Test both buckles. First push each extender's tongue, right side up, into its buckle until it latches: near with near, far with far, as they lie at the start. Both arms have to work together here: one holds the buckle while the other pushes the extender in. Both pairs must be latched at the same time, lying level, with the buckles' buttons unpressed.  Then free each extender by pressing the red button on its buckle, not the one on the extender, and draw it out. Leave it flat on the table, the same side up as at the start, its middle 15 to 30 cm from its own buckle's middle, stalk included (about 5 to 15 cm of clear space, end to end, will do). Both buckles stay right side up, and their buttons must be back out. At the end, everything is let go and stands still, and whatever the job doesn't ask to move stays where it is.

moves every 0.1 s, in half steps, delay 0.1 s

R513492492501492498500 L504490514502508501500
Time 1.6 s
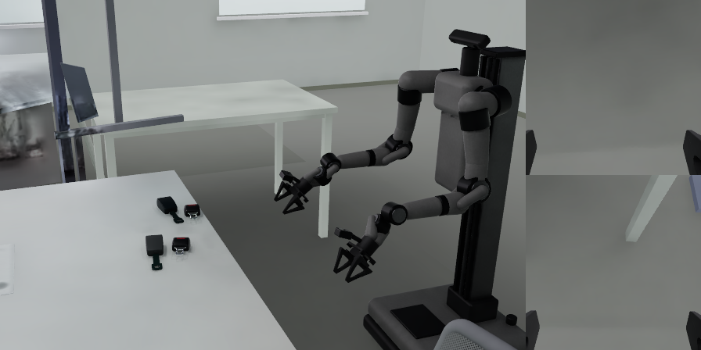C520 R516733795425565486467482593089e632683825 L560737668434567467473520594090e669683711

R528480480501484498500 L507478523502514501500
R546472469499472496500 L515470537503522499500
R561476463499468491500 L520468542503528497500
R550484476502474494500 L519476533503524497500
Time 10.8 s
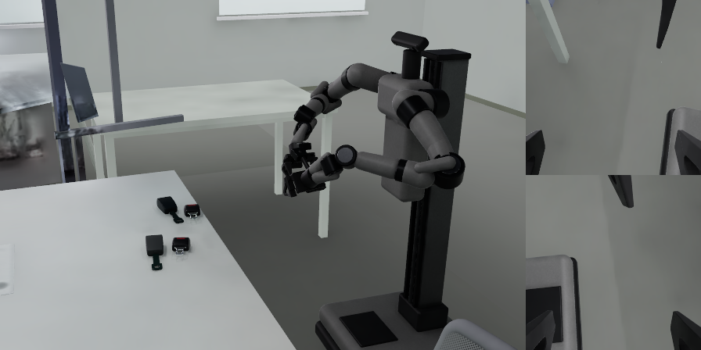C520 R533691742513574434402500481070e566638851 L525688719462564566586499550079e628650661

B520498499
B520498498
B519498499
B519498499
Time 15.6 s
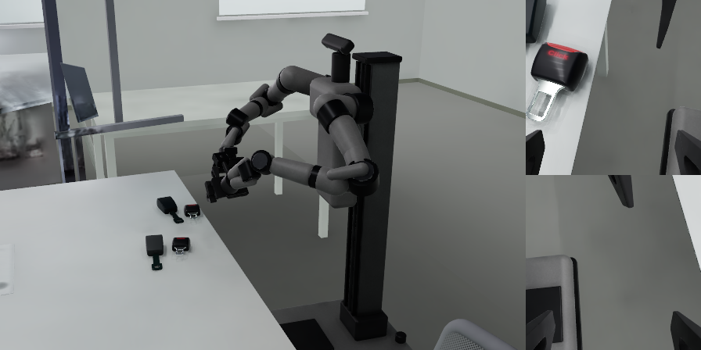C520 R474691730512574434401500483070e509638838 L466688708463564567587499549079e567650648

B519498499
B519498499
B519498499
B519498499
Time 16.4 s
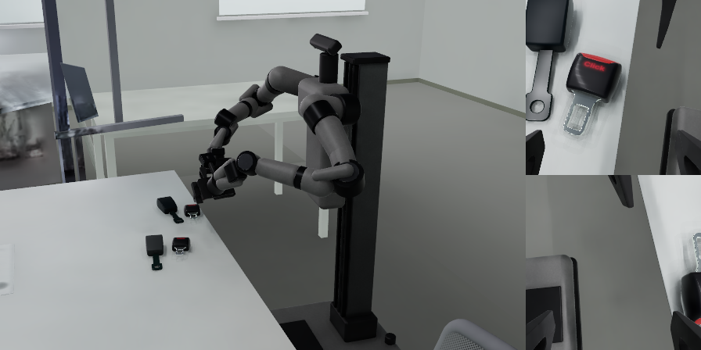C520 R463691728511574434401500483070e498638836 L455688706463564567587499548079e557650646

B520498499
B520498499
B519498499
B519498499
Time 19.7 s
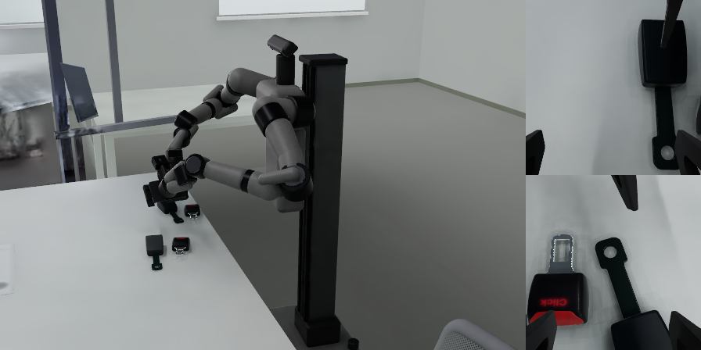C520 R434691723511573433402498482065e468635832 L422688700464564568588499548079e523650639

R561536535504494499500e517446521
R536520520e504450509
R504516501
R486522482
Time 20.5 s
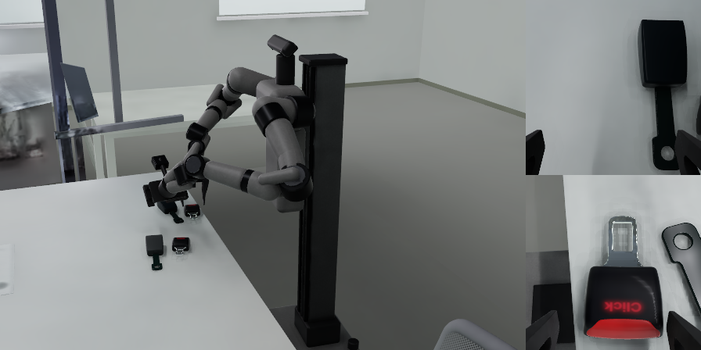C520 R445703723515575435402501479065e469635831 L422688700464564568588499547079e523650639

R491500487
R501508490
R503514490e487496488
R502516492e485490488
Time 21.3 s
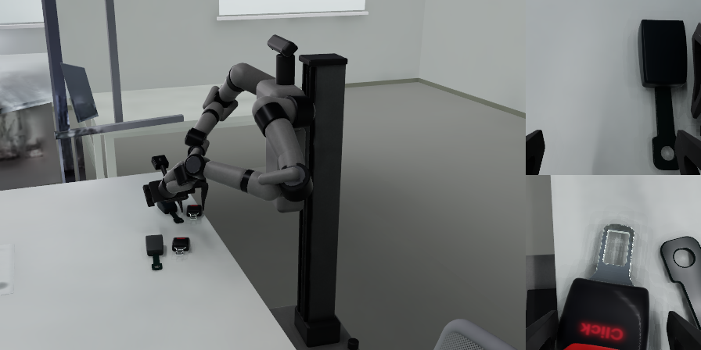C520 R444705719514574434402499479065e465636828 L422688700464564568588499547079e523650639

R499504502500500500460
R499504502500500500460
R499504504500500500460
R499502504500500500460
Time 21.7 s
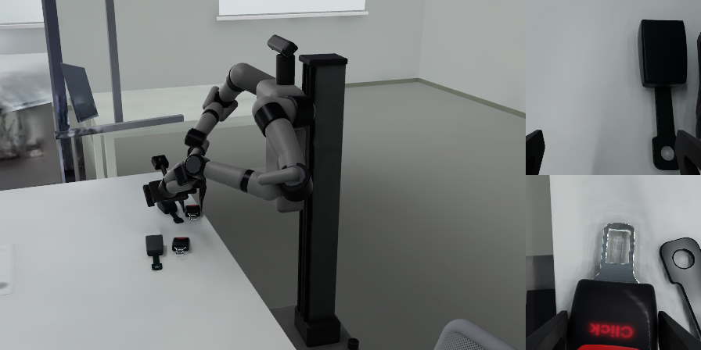C520 R444705719514574434402499479053e465636827 L422688700464564568588499547079e523650639

R499502502502500501460
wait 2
R501504502
R501502502
hold
R501502502
R501502502
R499472504
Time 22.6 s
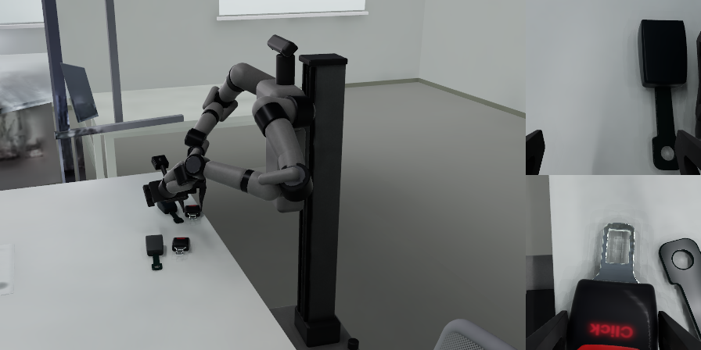C520 R444705719513574434402499479053e465635828 L422688700464564568588499547079e523650639

R496442505
R493424504
R471436517496494501490 L502504509498500499500
R457456536498488499490e501428511 L505508520497500497500e488486497
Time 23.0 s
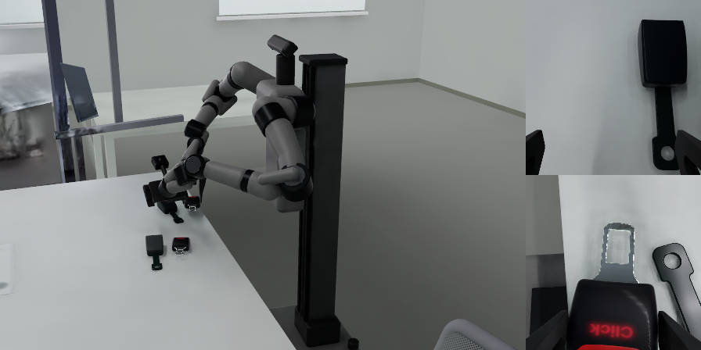C520 R442695722516574435403500476053e465627829 L422689702465565568588499547079e522649639

R464478532499492502490e499440504 L502508515e487480494
R462484531499492504490 L499500512496498501500
R462488533496486499490 L498506508494498500500
R452496545500488500490 L507510521497500497500
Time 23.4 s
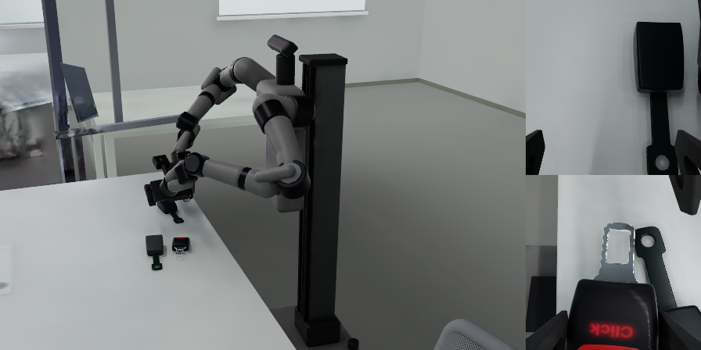C520 R436693728521574436405501470053e466620831 L423690704465567566588499548079e520648639

R445496549499490502490 L503506526497500497500
R452494545498486501490 L499504525e481488501
R452492541498488501490 L499502525496500501500e482482499
R452496545498488499490 L499502518
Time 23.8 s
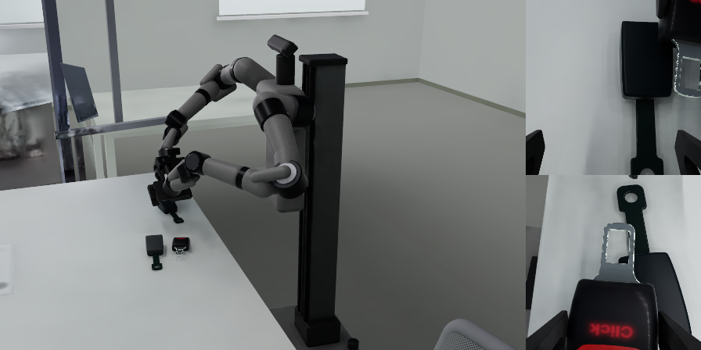C520 R424693740525575439408500462053e466618832 L424692710467569564588499547079e517648639

R452496545498486499490 L498504516494500498500
R453498543498488501490 L502508521
R457494538496486501490 L502506523496500499500
R457494538496484501490 L501508519494498498500e481488503
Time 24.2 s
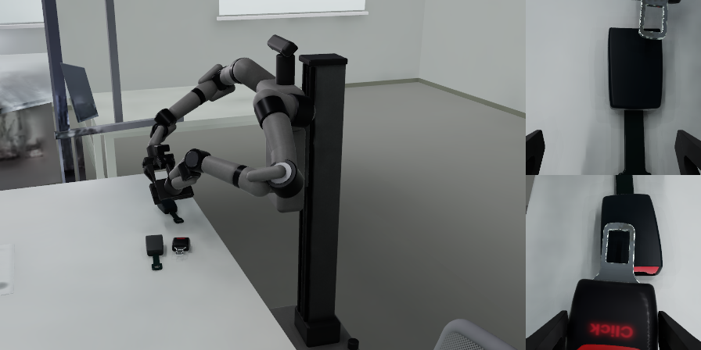C520 R414694751531575441411500454053e465620831 L425694714468572562588499547079e515647640

R455496537498486501490 L502506523e479484502
R477494516498492501490 L495498509
R487508503498494499490 L496498514496500501500
R489518501496492499490 L501504521
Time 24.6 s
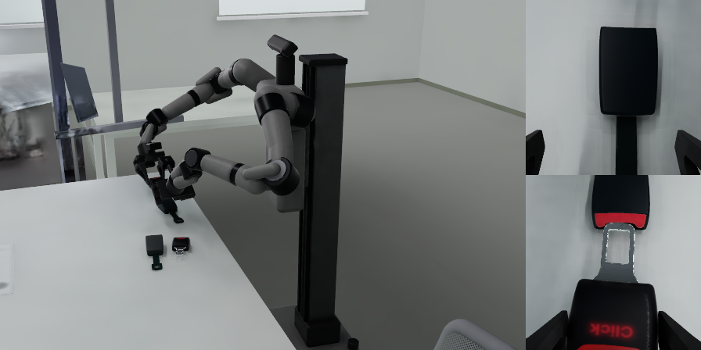C520 R410695755533575443414500450053e463623830 L425695716468573560588499548079e512646641

R484522504496494501490 L503506526496502499500
R495518496 L500504515e482490504
R501510490 L497502510e484484500
R501506488 L496498505
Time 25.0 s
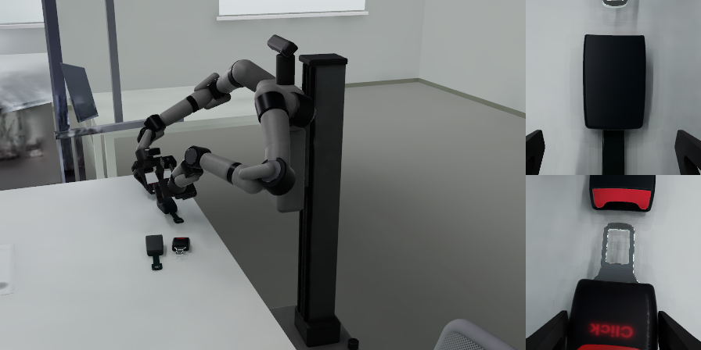C520 R408701757535575444415501448053e462627828 L427696720470575559588499547079e510646642

R499506487 L496500505498498499500
R499508489 L501504511
R499506489 L501502511
R499506489 L502502509e488484499
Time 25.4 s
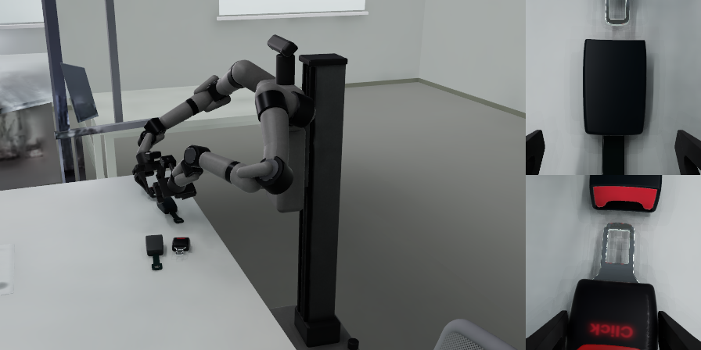C520 R409704756535575444415501448053e461629828 L426696721469575559588500547079e508645642

R497502489 L501502504e490484499
R496496491 L496496501
R498492493 L495496496
R497492495 L496498499
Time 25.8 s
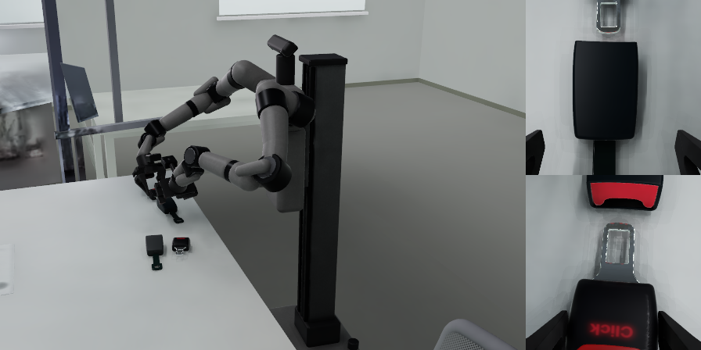C520 R409705755535575444415501447053e461630827 L427697722470575559588498547079e508644642

R496492493
R496492493 L496498499
R497492495
R497494497
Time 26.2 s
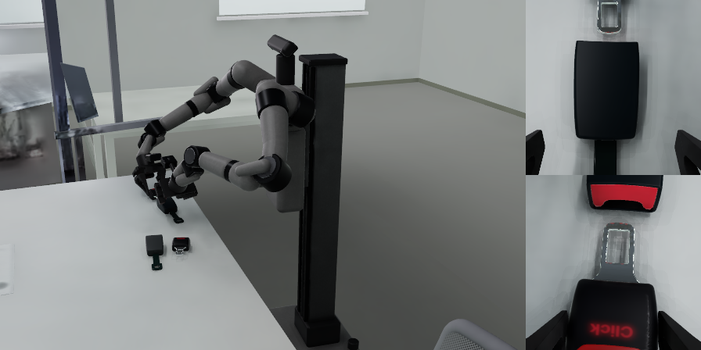C520 R409704755535575444415500447053e461630827 L427697722470575558588499547079e507644642

R498496499
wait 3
L493514511
L487526519498502499500
L487528525
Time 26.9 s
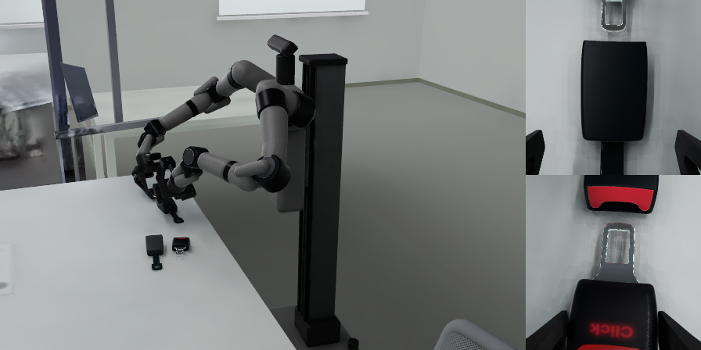C520 R409704755535575443415499447053e461630827 L424699722469576557588500548079e506645643

L496514522
L497512518
L498516516
L502518517
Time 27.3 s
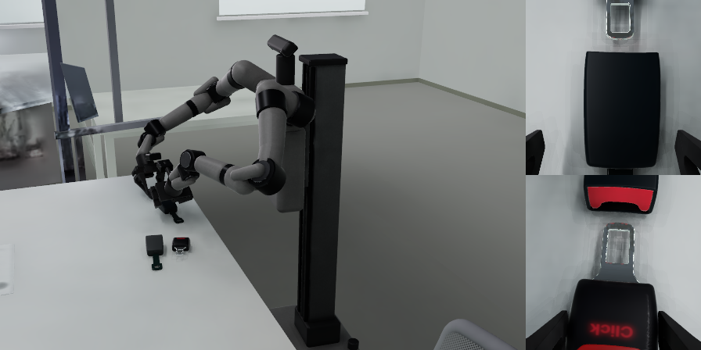C520 R409704755535575443415499447053e461630827 L422702725469576557588500548079e504648646

L502514515
L502514515
L502514517
L502514517
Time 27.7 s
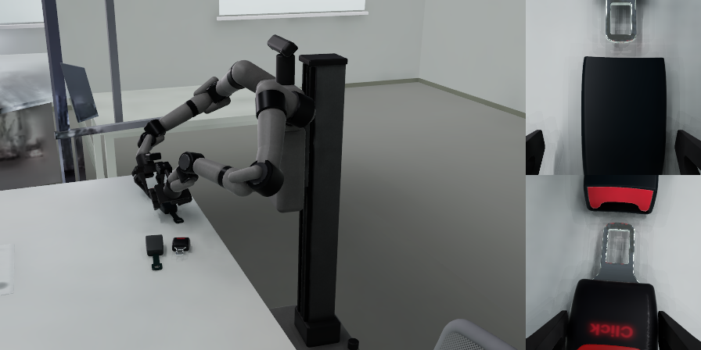C520 R408704755535575443415499447053e461630827 L421705727469576557588500547079e502650647

L503510513
L504506509
L504504507
L505504505502502499460
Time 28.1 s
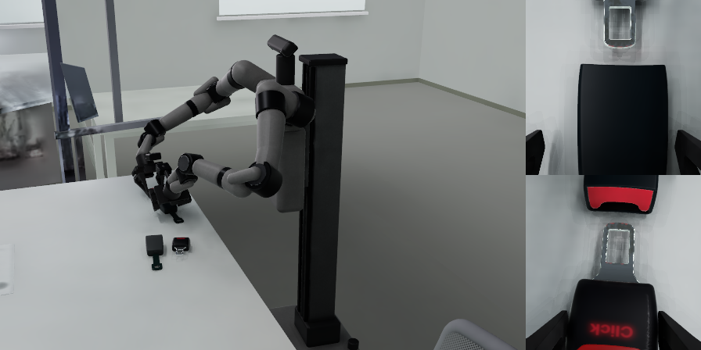C520 R408704755535575443415499447053e461630827 L421705728469576558588500547072e502651648

L507504506502502499460
L507504506501502498460
L505504504500500500460
L505502504500500500460
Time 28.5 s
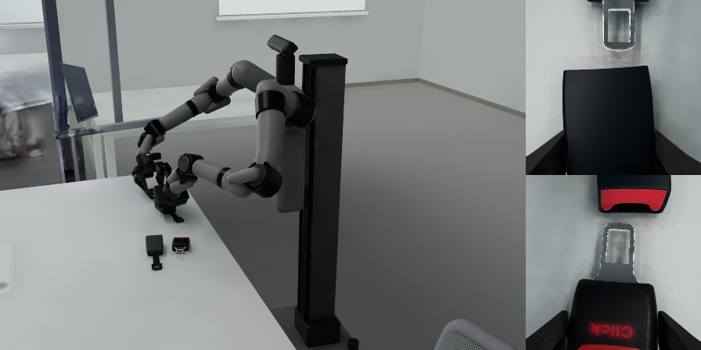C520 R408704755535575443415499447053e461630827 L421705728469575558588500547049e502651648

L506504502501500498460
L504504501
L503502503
L504502501
L504502501
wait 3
R498504493500496500490
R496506484500494500490
R497508481502490501490
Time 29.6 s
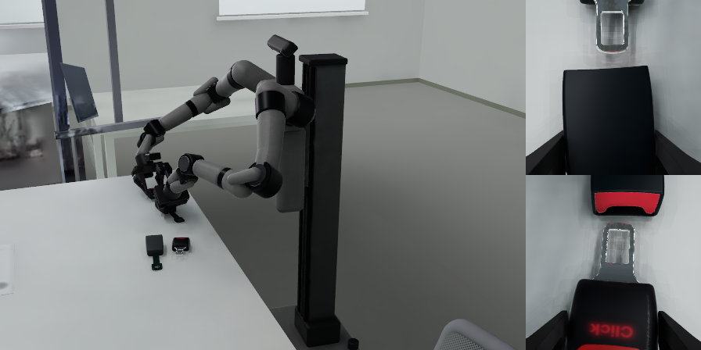C520 R408704753535574443415498447053e461631826 L421705729469575558588500547049e502651648

R499508481502490499490
R505504481501494498490
R514504479
R517496482 L502490501
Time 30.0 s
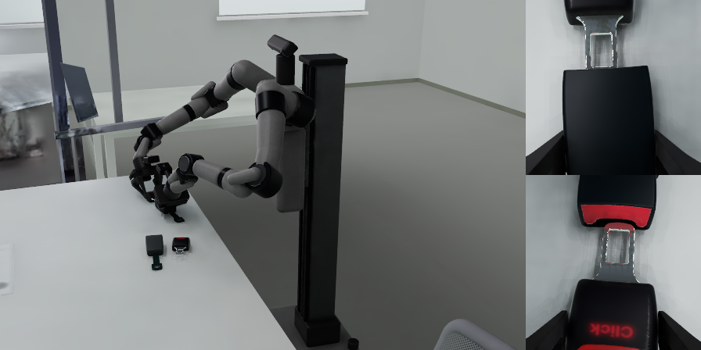C520 R408705750537574444417499444053e459633824 L421705729469575558588500547049e502651648

R518488480 L502480501
R515488475 L499484498
R514492471 L492484498503502503490
R516492465498498501490 L492486500503502505490
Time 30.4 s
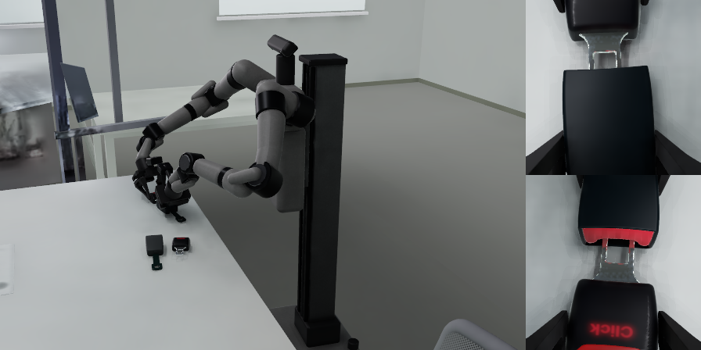C520 R412705746538575445417501444053e459632824 L423705728470576558588499547049e502651648

R511492474 L492486500
R508492477 L490486499
R511492474496498499490 L489486501503500505490
R514492471 L491486502
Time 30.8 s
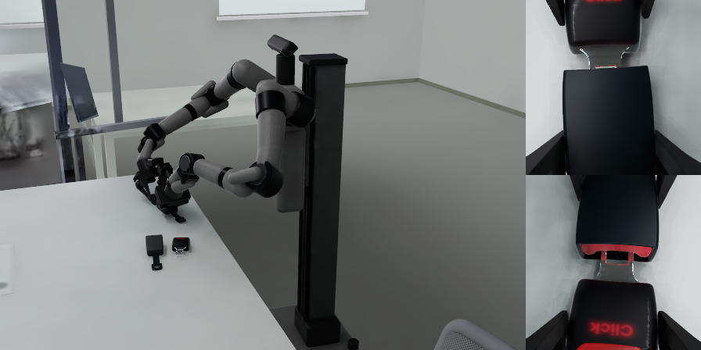C520 R413705744538575445417501444053e459632824 L423705728470576558588499547049e502650648

R514494471 L495488505
R514494473 L495490505
R516494473 L496492505
R516496473 L498492506
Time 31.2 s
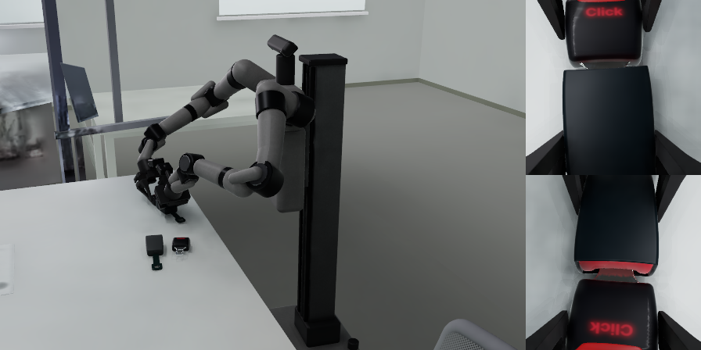C520 R413704742537574445417501445053e459633824 L422705727470576558588499547049e503650647

R517496476494496498490 L498492508
R514494479494494498490 L497490510
R514494479494494498490 L497490512
R514492479496496499490 L497490510
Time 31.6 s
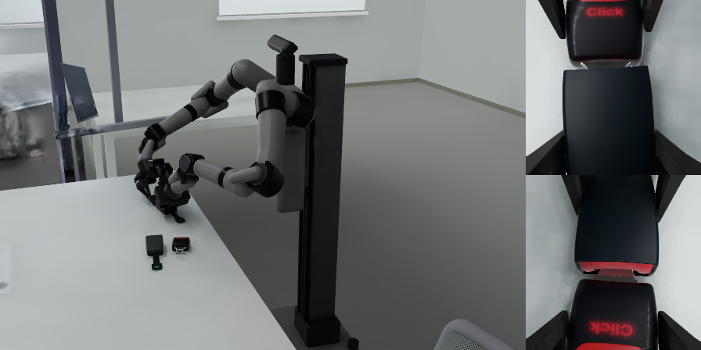C520 R413704741537574445417500445053e459632824 L422705727470576558588499547049e503650647

R514492479496496499490 L497490510
R514494479496496499490 L497490510
R514494479494494498490 L497490512
R516494479494494498490 L497490512
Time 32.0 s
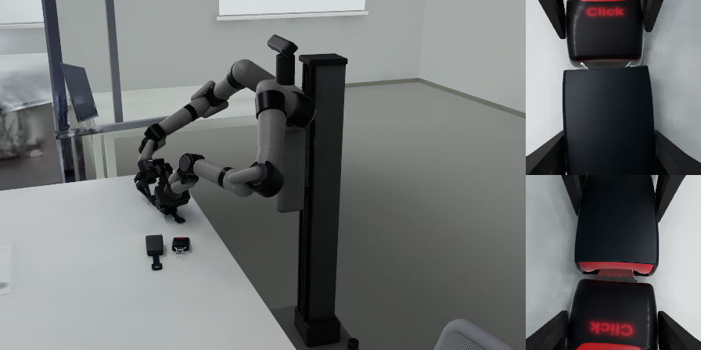C520 R413704741537574445417500445053e459632824 L422705727470576557588499547049e503650647

R506496491496496499490 L497492512
R500496500 L497494510
R498498508498496499490 L497494510
R495498511 L498496508
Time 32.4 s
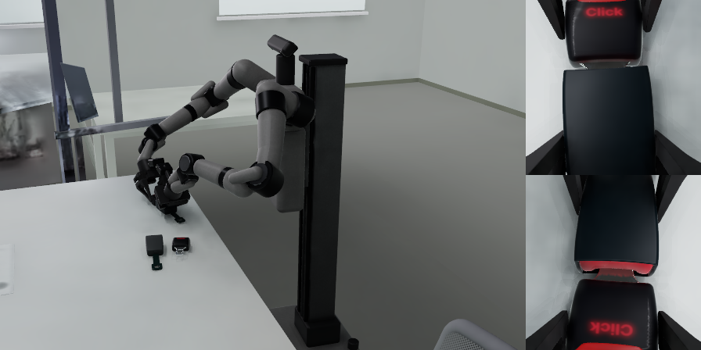C520 R413704742538574444418499443053e459633824 L422705727469575558588500547049e503650647

R495500511 L498500506500500500490
R492502512502498501490 L501502504
R492502512
R492502514 L499502498498500499490
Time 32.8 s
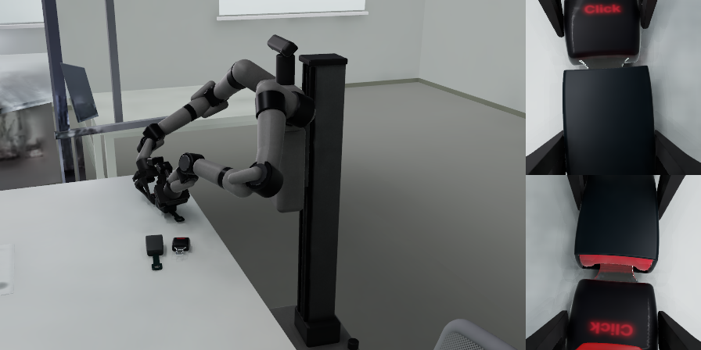C520 R412704743538574444418499442053e459633824 L422704728469575559588500547049e502651648

R489504518 L499504498
R492504514 L501504496
R493504511 L504506495
R495502511 L504504495
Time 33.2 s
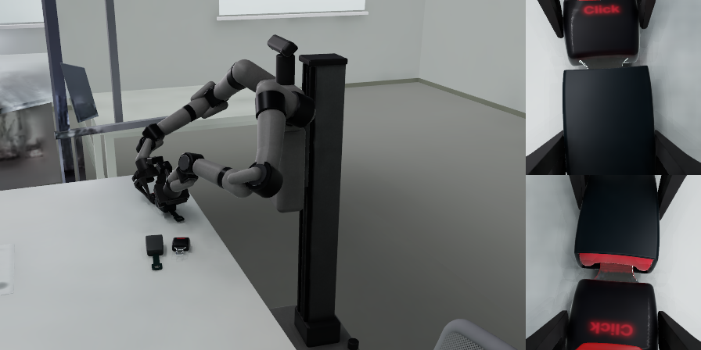C520 R412704744539573444419498441053e459633824 L421704729469575559589500547049e502651648

R495504511 L503504497
R495504511 L501504498
R495502511 L501502498
R494502509
R494502509
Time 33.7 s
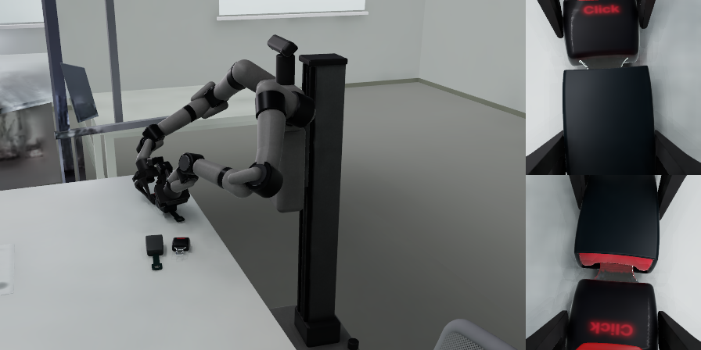C520 R412704744539573444419499441053e459633824 L422704729470575559589500546049e502651648

R494502509
R499504502 L501506498
R504506495 L499510498
R504506495504502501525 L501508498499500498528
R503506497504500501525 L500504500498500499528
R503502497501500502522 L498500499500500500525
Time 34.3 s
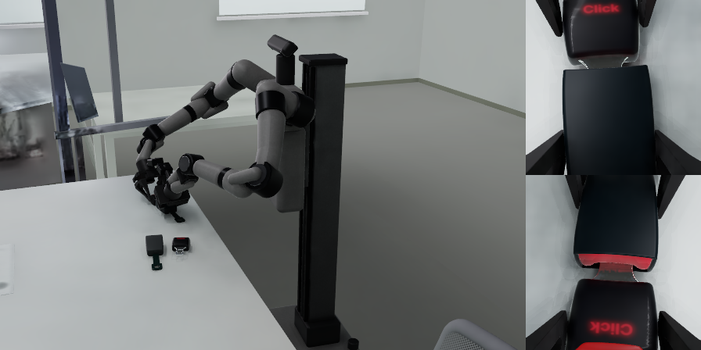C520 R412705744538574445418500443072e459633824 L422705729470575559589499546070e502651648

R506498493 L496500499500498500506
R506500493 L496498499
R508500492 L496498499
R506500493 L496498501
